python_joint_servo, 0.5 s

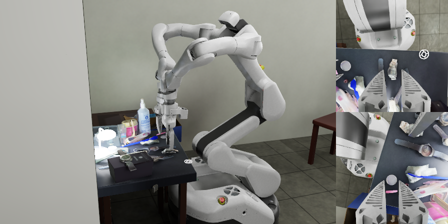R joints 48 -47 -130 -132 46 -60 21, 331 -166 43, 0 0 -100, 98 18 0, 45. L joints -49 22 131 -109 11 -8 -51, 367 35 46, 0 -1 -100, 10 100 -1, 58. Camera 973 1691 877, -32 -88 -34, -94 34 0
right.servo_j([0.838, -0.821, -2.270, -2.306, 0.803, -1.040, 0.364])
right.gripper.move(0.045)
left.servo_j([-0.852, 0.388, 2.287, -1.899, 0.193, -0.146, -0.887])
left.gripper.move(0.058)

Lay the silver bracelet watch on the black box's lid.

right.gripper.move(0.047)
left.servo_j([-0.820, 0.368, 2.294, -1.868, 0.209, -0.141, -0.874])
left.gripper.move(0.048)
